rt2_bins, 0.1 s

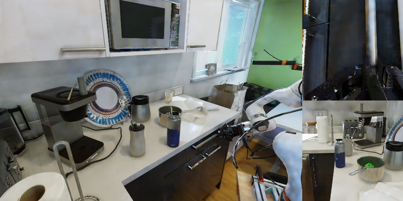R 286 -493 -76, 89 9 -46, 46 -24 85, 17. Camera 324 543 550, 41 -84 -36, -90 -43 -1

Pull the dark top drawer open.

0 120 132 128 128 128 129 255
